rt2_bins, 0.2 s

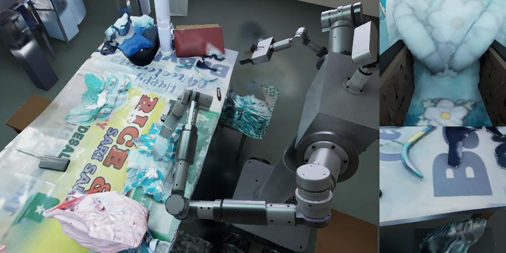R 368 -446 185, 79 -1 -62, -2 -100 0, 78. L 534 178 218, 29 -2 -96, -8 -100 -1, 31. Camera 207 722 1176, 22 -52 -83, -92 -38 0

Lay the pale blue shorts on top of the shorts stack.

0 128 128 128 128 128 128 1 127 129 125 128 127 128 255
